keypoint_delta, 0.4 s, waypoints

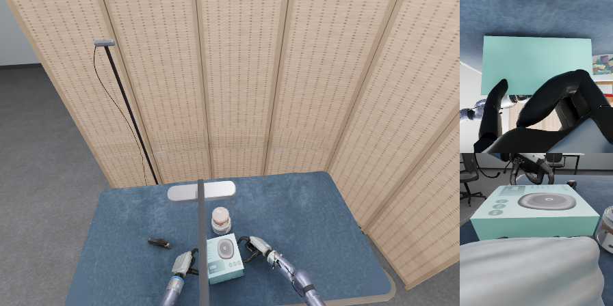R 32 1160 473, -94 28 -21, -22 0 98, 82, tips -16 77 137, -24 143 147, -31 82 98, -43 82 79, -60 84 69. L -155 1145 420, 81 51 29, -33 0 94, 81, tips 1 72 142, 10 138 156, 20 80 97, 33 81 78, 48 86 68. Camera 1221, -2 71 71, 100 2 0

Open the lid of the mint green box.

R494454499500496500499496490t500499500i500501500 L505500500504498493499498501t500499500i500501500
